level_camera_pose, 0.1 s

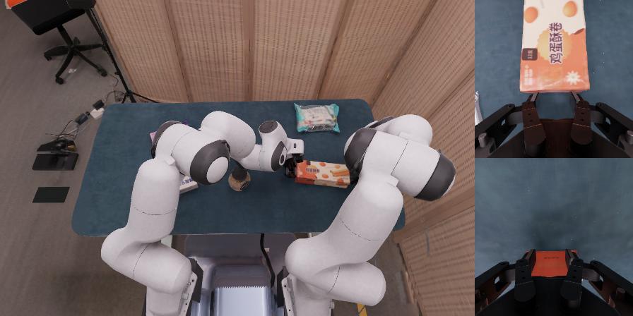R 491 1094 543, -41 91 5, -13 0 -99, 45. L 239 1093 573, 41 91 -6, -12 -1 -99, 45. Camera 1124, -1 86 50, 100 1 0
R623773386459591505487500401045 L560773393541591494488499401045

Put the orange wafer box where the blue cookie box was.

R623774386458590505487500401045 L559774394542591494487500401045
